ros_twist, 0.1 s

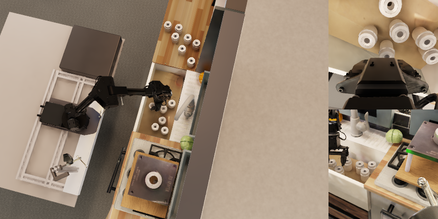R 276 161 -13, -33 -15 -93, 43 -90 -1, 47. Camera 399 -114 1241, -5 20 -98, 97 24 0

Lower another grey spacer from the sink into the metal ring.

twist: {linear: {x: -0.001, y: -0.002, z: 0.006}, angular: {x: 0.00, y: 0.00, z: 0.00}}
gripper: {position: 0.048}
